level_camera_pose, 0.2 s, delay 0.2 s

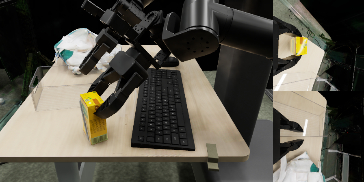R -172 316 748, -64 75 -17, -19 6 98, 28. L -96 298 478, -66 67 -34, -46 -1 89, 61. Camera 378, 0 47 88, 100 0 0
R457579437436575483481506598028 L476575369434567466454499589061

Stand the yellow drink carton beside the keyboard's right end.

R459572437436575483481506598029 L476570369434566466454500589021
